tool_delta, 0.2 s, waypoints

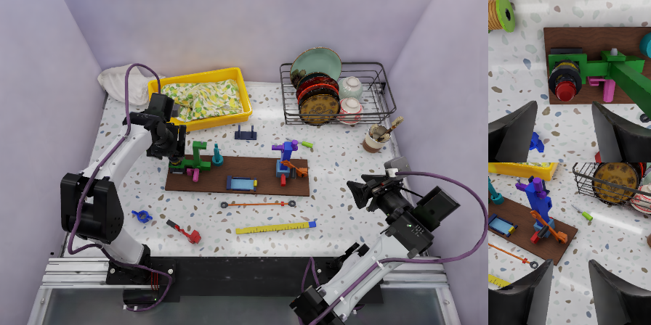R 301 718 350, -42 21 88, 90 1 43, 39. L -230 844 495, 1 93 37, 100 1 -4, 61. Camera 966, 0 87 49, 100 -1 0

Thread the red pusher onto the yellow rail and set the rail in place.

R500500500500500500501 L503502493499503500501
